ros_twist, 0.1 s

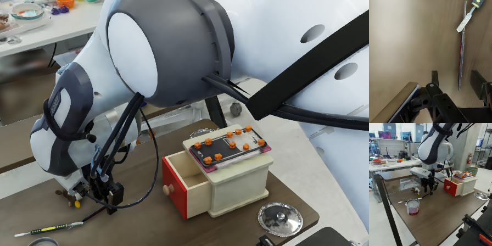R 654 88 29, -4 -1 -100, 97 22 -4, 48. Camera 23 259 732, 68 -41 -60, -51 -86 0

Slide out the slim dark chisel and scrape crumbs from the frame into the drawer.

twist: {linear: {x: -0.004, y: 0.000, z: -0.022}, angular: {x: 0.00, y: 0.00, z: 0.00}}
gripper: {position: 0.048}
